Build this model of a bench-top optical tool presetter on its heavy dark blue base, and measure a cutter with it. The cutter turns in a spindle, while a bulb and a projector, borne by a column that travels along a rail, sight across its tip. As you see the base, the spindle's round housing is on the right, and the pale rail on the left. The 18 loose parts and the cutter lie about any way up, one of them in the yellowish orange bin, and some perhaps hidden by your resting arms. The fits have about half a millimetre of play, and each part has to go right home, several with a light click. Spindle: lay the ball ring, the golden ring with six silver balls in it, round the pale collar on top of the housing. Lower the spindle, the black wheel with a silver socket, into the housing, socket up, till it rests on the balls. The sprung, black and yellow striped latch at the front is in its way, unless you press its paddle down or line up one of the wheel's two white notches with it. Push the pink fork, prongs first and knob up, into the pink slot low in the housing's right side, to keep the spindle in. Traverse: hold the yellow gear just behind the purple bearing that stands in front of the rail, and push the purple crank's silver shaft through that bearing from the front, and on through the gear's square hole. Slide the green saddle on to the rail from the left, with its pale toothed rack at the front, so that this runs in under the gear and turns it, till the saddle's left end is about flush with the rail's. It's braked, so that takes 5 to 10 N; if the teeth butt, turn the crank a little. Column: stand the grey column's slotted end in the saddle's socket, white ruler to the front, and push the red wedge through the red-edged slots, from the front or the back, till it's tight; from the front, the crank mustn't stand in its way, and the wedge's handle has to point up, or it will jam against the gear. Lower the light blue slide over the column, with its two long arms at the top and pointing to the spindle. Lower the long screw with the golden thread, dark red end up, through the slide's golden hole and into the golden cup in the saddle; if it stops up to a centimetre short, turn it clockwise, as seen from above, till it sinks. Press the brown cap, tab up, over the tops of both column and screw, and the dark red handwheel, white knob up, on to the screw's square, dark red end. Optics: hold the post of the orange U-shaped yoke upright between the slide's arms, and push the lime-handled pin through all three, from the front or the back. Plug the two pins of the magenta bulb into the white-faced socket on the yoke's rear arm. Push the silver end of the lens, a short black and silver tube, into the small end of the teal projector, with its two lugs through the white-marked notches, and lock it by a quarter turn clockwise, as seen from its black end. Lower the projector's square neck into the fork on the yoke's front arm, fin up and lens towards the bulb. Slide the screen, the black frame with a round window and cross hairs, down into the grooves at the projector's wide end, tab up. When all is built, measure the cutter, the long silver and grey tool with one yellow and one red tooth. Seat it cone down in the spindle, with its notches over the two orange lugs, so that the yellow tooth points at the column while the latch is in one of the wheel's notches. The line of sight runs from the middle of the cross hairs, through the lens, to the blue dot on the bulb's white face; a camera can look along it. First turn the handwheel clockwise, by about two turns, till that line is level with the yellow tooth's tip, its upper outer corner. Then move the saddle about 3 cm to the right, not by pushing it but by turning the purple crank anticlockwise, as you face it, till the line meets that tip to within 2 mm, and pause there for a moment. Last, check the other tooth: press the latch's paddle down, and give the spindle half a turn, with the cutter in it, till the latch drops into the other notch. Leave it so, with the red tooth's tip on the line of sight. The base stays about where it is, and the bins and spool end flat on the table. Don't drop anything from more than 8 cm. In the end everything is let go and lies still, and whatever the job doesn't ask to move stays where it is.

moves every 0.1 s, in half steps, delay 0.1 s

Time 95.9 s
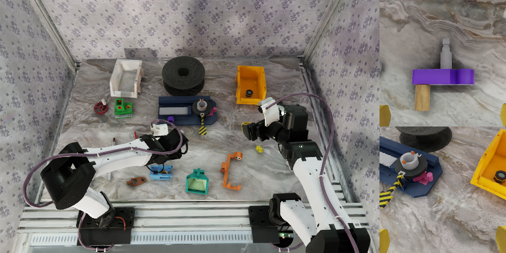C560 R556694369457550575586498551079 L468723352496590543599497515080

L498518510492502497500
L496532520487502495500
L496534520487504495500
L503542516488506497500
L513546514491508495500
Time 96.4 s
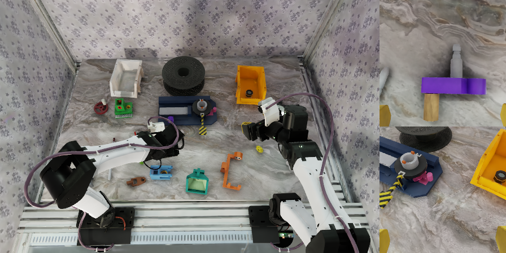C560 R556694369457550575586498551079 L465726355497593538599497516080

L514548516491508495500
L513540514494506496500
L514534516498506495500
L516532515498506496500
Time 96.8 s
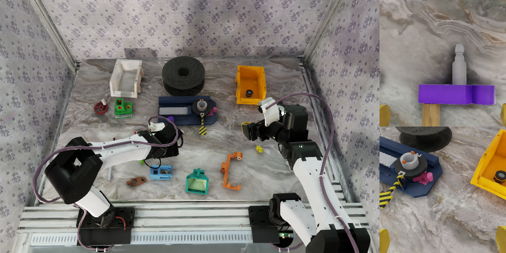C560 R556694369457550575586498551079 L465729356498594535599497515080

L511534515
L512532512
L510530513
L510530513
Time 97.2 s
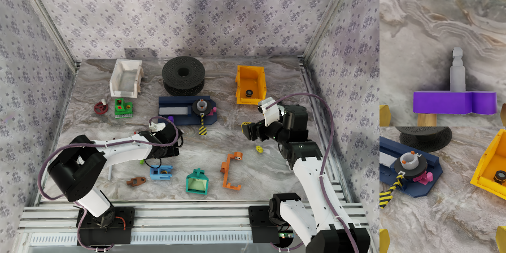C560 R556694369457550575586498551079 L465731357498594535599497514080

L509528511
L509526509
L510522507499502498488
L510522507499502498488
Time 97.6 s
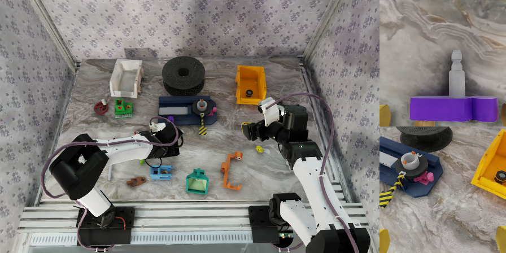C560 R556694369457550575586498551079 L465732358498593536599496514074

L507522506499502498494
L507522506
L506518504
L507508506
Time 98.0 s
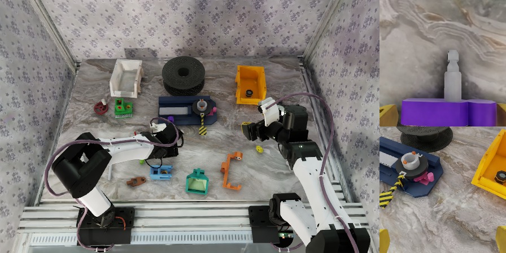C560 R556694369457550575586498551079 L466734358499594535599496514068

L505504502499502498482
L502504499497500499482
L502504499497500499488
L502504499497500499489
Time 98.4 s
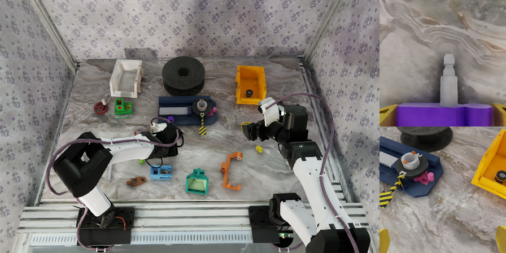C560 R556694369457550575586498551079 L466734359499593536599496513062

L502504499497500499489
L501504497
L502504499
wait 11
L499496498
L499490498
L499482498
L499476498
L499468498
L502460499
L504442500500500496490
L504424505504500494490
L508426514510500484490
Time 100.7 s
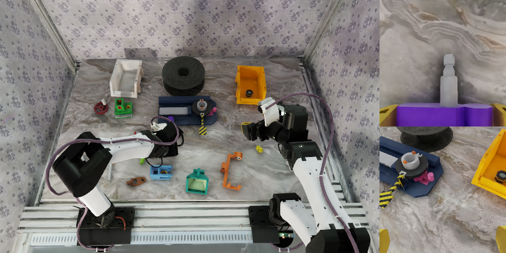C560 R556694369457550575586498551079 L466733358500595532599496513062

L512434521516500477490
L514450522519502474490
L516462521519502474490
L517468519519504474490
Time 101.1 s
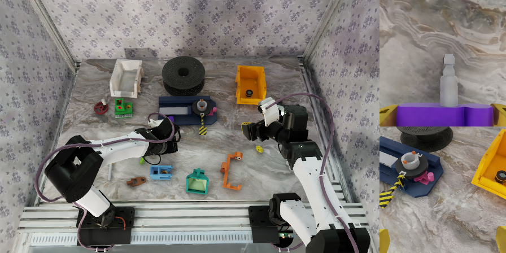C560 R556694369457550575586498551079 L467730359509593535598486513062

L522464523522504470490
L523458527523502470490
L524456529524502471490
L527454530524502471490
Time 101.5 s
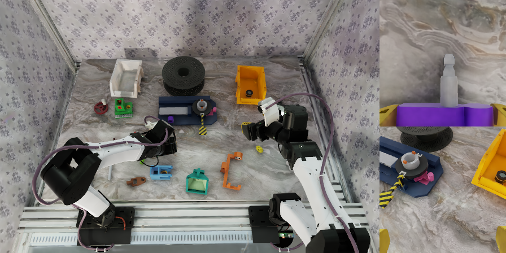C560 R556694369457550575586498551079 L467732360517591537596477512062

L524454529523502474490
L524454529523502474490
L522452529523502474490
L521452528521502475490
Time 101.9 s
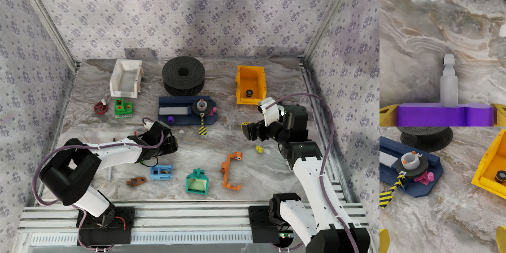C560 R556694369457550575586498551079 L469732361525588541594468511062

L521454526522502477490
L522456523521502477490
L520458520520502480490
L517460519520502480490
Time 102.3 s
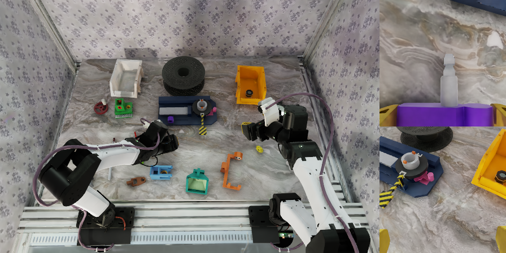C560 R556694369457550575586498551079 L470732363531584544592461509062

L515460519518502481490
L514462522518502481490
L513464523516502482490
L511464530515502484490
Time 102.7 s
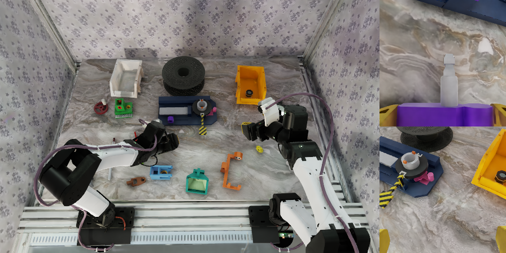C560 R556694369457550575586498551079 L470732364537580547589455508062

L514466535514502487490
L513468538513502490490
L516468535514502492490
L516468535512502492490
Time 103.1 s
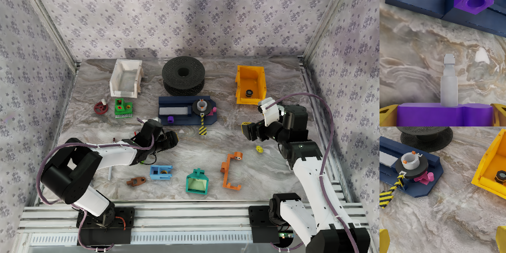C560 R556694369457550575586498551079 L470732367540578548587451507062

L514468535511502495490
L513468538511500495490
L512468536509500496490
L512470532509502496490
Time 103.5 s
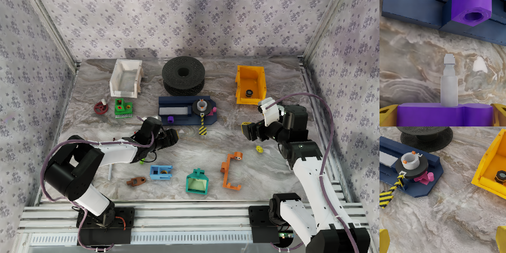C560 R556694369457550575586498551079 L470731370540578548587451507062

L512470525509502496490
L512470521510502498490
L513470518510500498490
L511470519510500498490
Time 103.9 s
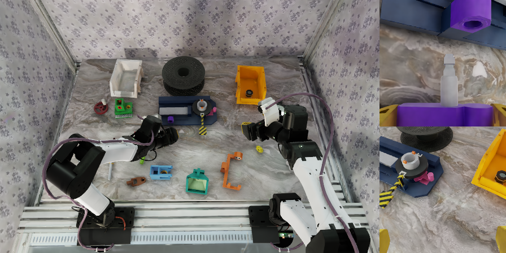C560 R556694369457550575586498551079 L470731370541578548587451507062

L511470519510500498490
L513470518509500496490
L511474515507500497490
L506482508
L503488503
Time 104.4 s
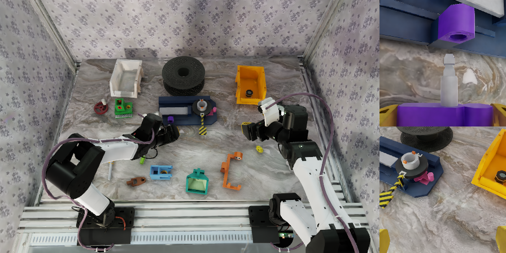C560 R556694369457550575586498551079 L472729373542576550586449505062

L501492502
L501492502
L499492503
L499492503
L499492503
L499492503
L499492503
L500494500
hold
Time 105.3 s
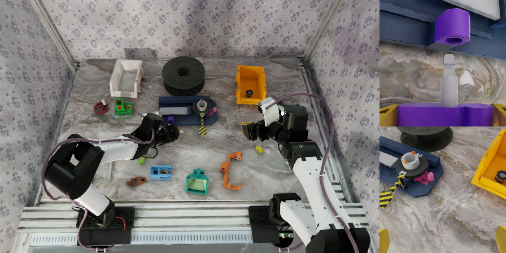C560 R556694369457550575586498551079 L472728373542575551586449505062

hold
hold
hold
L502502504501500502490
L507504506
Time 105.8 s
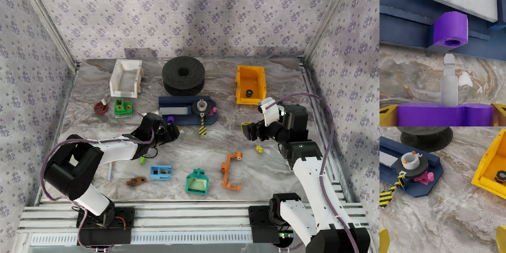C560 R556694369457550575586498551079 L472728373542575551586449505062

L510504508501502502490
L513508509
L511512504
L506520499
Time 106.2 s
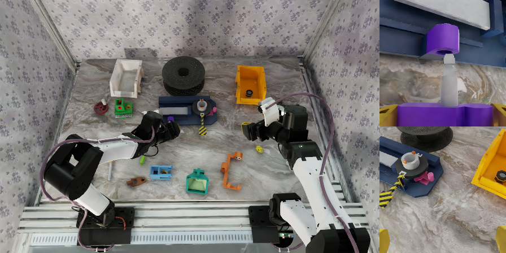C560 R556694369457550575586498551079 L473726375542573553585448504062

L505524496498504505490
L505524496498504505490
L505524496495504504490
L505524496495504504490
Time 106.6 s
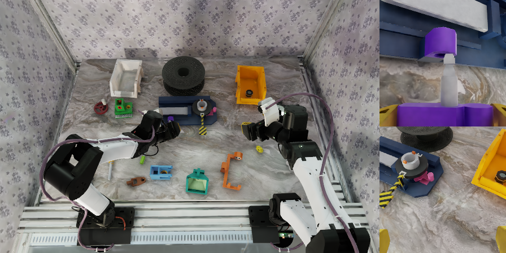C560 R556694369457550575586498551079 L473726375542574553586449504062

L505520496
L505510498
L504502500
L503498503
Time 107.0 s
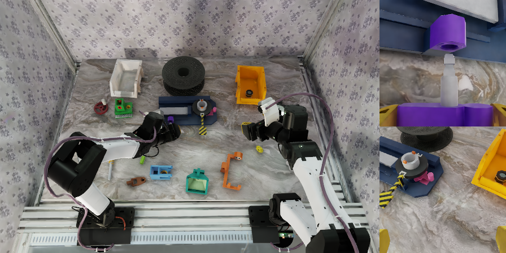C560 R556694369457550575586498551079 L473729374541576551587451503062

L503498503
L503498503
hold
hold
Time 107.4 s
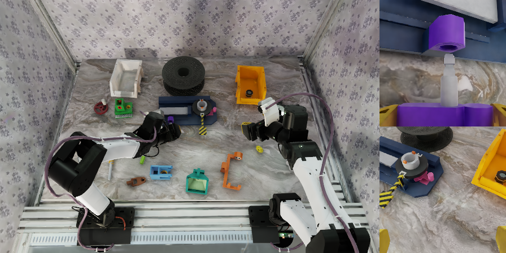C560 R556694369457550575586498551079 L473728374541575551587451503062

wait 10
L499500503
L498500505
L497502508
L498502510
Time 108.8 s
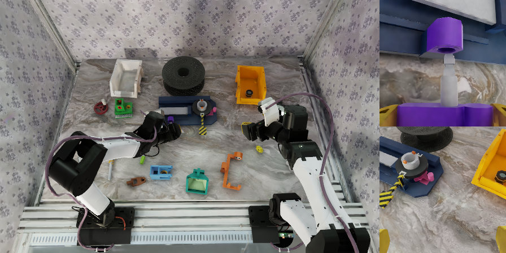C560 R556694369457550575586498551079 L474728375541575551587450503062

L496502511
L496502511
L495500509
L496500506
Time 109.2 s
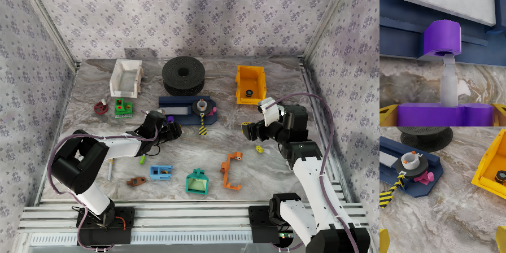C560 R556694369457550575586498551079 L474729376541576551587451503062

L494498505
L494498505
L494498505
L494498505
L494498505
L494498505
L495498504
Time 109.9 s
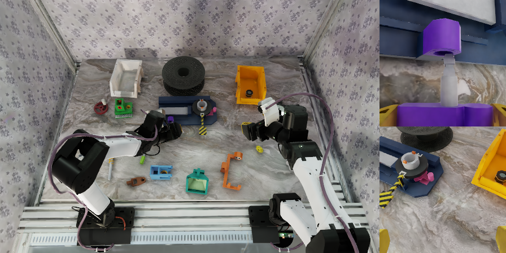C560 R556694369457550575586498551079 L474729376542576550587450502062

L495498504
L495498504
L497498503
L497498503
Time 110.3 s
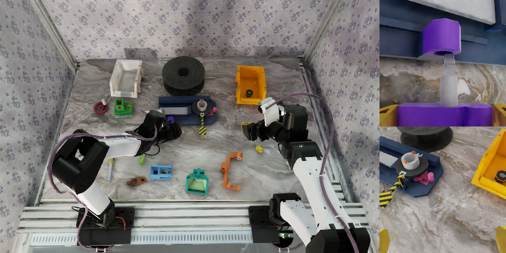C560 R556694369457550575586498551079 L474729376543576550587450502062

L497498503
L497498503
L497498503
L497498503
L497498503
L497498503
L496498506
L497498508
L497498512
L498498514
L498498519
L498496521
L500494524
L501490526
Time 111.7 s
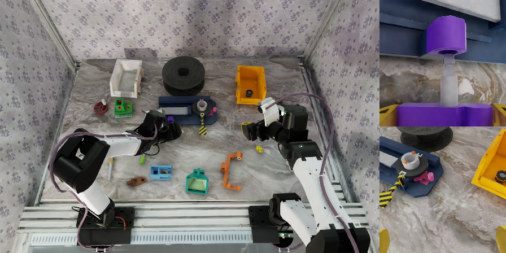C560 R556694369457550575586498551079 L474730376542577548587451502062

L501490530505496498490
L500486533505496498490
L499484536507496497490
L498480538509494496490
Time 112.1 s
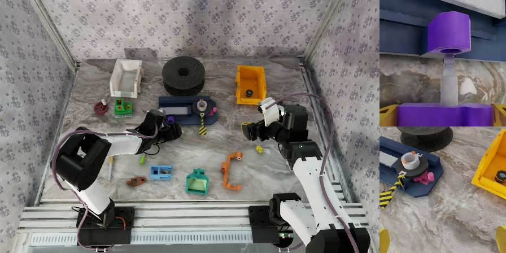C560 R556694369457550575586498551079 L474731376543578546587451503062

L499480542510494498490
L498480545512494497490
L498478545513492499490
L498478545514492498490
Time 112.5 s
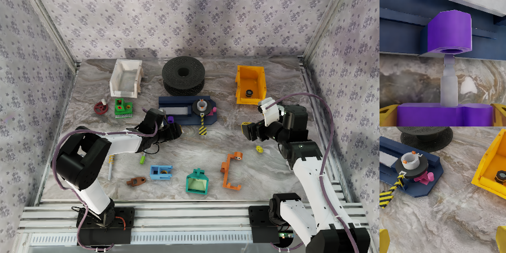C560 R556694369457550575586498551079 L474731376543579544587451503062

L498478545514492498490
L498478545514492498490
L498478545514492498490
L498478545516492497490
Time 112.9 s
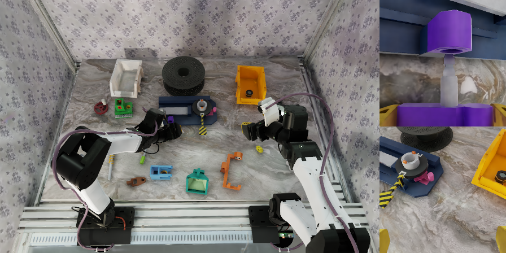C560 R556694369457550575586498551079 L474732376543579543587451503062

L498478545516492497490
L498478545516492497490
L498478545516492497490
L498478545516492497490
L498478545516492497490
L498478545516492497490
L498478545516492497490
L500500500500500500490
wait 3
L500496500504498500490
L499490498506496499490
L498488496510494498490
L496484495513492499490
L495480494514490498490
L494478492516490497490
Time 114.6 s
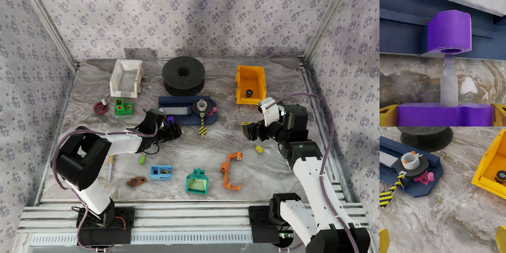C560 R556694369457550575586498551079 L474731376542578546587452502062

L496478491514492496490
L499478494511494495490
L504478494508496494490
L506480493508496494490
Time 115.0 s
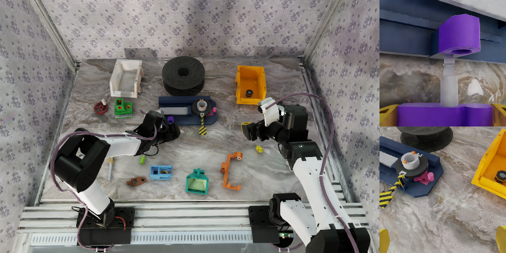C560 R556694369457550575586498551079 L472731376540578549588452503062

L506478493508496494490
L506478493508496494490
L506482495504498494490
L506492495
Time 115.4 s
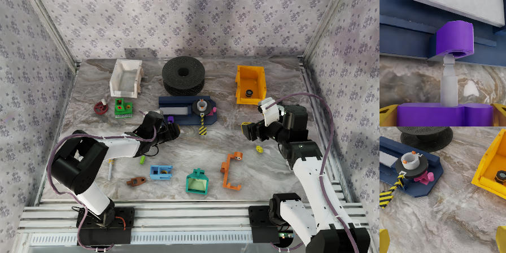C560 R556694369457550575586498551079 L472728376540575553587450503062

L503504492
L501506493
L501506493
L501506493
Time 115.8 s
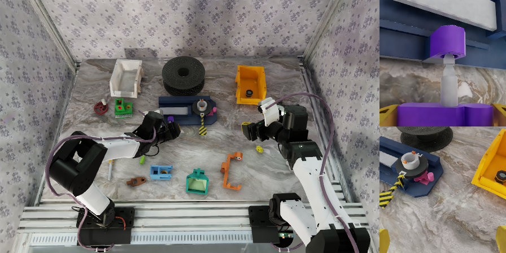C560 R556694369457550575586498551079 L473728376541574553586450504062

L501506493
L501506493
L501504493
L501504493
L502504495
L502504495
L503506497
L503506497496504500490
L502506499
L502506499
L500506500
L500506500
L500506500
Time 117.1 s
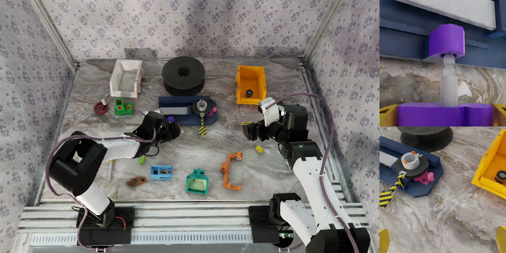C560 R556694369457550575586498551079 L473728376542574553586449504062

L498506501
L498506501
L500506500
L500506500
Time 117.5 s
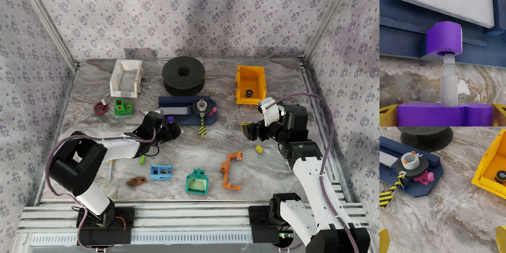C560 R556694369457550575586498551079 L473728375542574552586449503062

L498506501
L500504500
hold
hold
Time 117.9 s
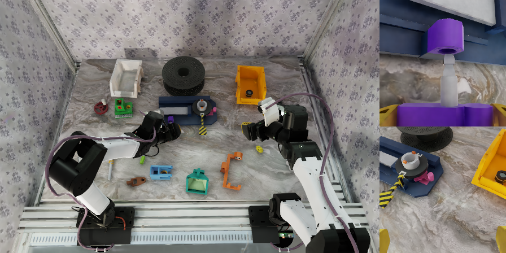C560 R556694369457550575586498551079 L473728375542575551586449503062

L499504503
L499504503
L498504501
hold
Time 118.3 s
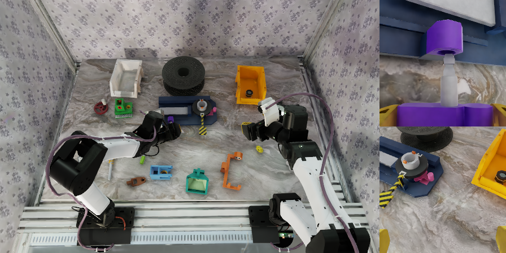C560 R556694369457550575586498551079 L473729375542575551586450503062

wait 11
L501500502
L501500506
L500500509
L500500509
L500502504
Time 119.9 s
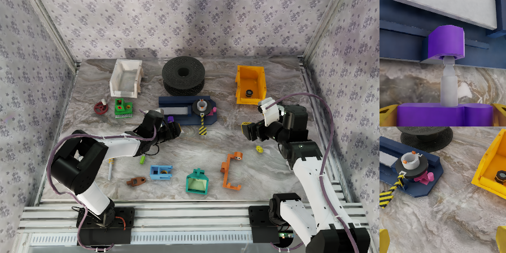C560 R556694369457550575586498551079 L473728377541575552586450503062

hold
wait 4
L502500504
L501498506
L501498511
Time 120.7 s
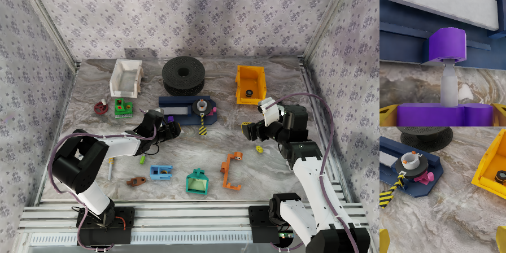C560 R556694369457550575586498551079 L473729377542575551586450503062

L501498511
L500500509
L501500506
L501500506
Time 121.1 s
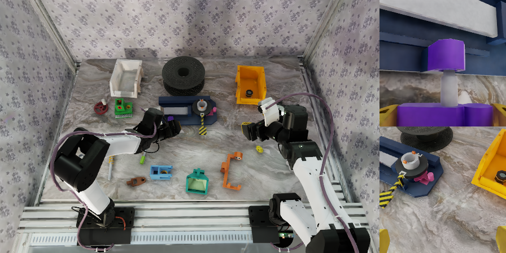C560 R556694369457550575586498551079 L473729379542575551586450503062

L500500509
L501500511
L501500511
L501500508
